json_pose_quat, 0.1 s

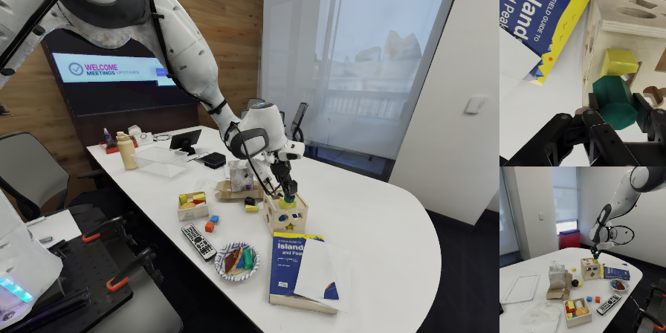R 666 -262 194, 29 -17 -94, 51 86 0, 38. Camera 114 -529 591, 70 57 -43, 63 -77 -1
{"arm": {"position": [0.666, -0.262, 0.194], "rotation": [0.165, 0.261, 0.950, -0.043], "gripper": 0.038}}

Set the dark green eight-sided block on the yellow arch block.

{"arm": {"position": [0.667, -0.260, 0.193], "rotation": [0.165, 0.260, 0.950, -0.043], "gripper": 0.000}}
